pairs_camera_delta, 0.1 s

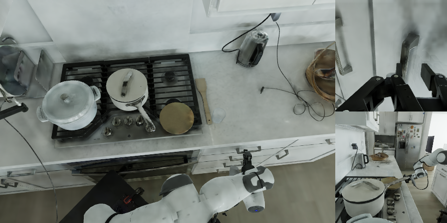R 440 238 1218, 15 -56 82, -7 -83 -55, 32. Camera 1050, 0 -46 -89

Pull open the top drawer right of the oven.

position x=+6 y=-2 z=+16 rotation rx=-0.9 ry=-0.5 rz=+1.1 grip=-3
